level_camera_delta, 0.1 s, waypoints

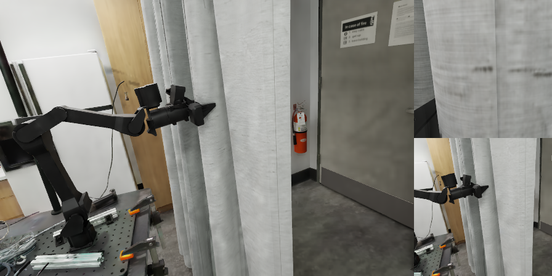R -15 112 705, 91 -6 42, 42 10 -90, 55. Camera 470, -5 31 95, 99 16 0

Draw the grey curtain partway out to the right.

R500502500499501500530
